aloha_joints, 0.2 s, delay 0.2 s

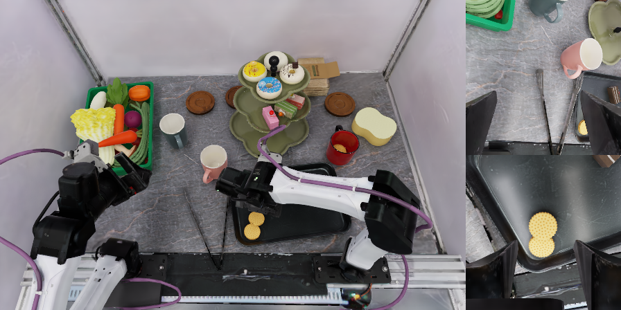R joints 65 92 67 -61 28 78, 158 -60 107, 45 -11 -89, -23 -97 1, 64. L joints -9 26 47 -55 -3 -34, 176 267 230, 83 -8 -55, 22 -87 45, 92. Camera -167 -26 940, 50 5 -86, 2 -100 -5
[-0.149, 0.446, 0.812, -0.954, -0.048, -0.594, 0.99, 1.142, 1.604, 1.169, -1.060, 0.481, 1.361, 0.69]

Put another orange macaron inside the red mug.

[-0.149, 0.446, 0.812, -0.954, -0.048, -0.594, 0.99, 1.183, 1.646, 1.183, -1.055, 0.522, 1.420, 0.69]
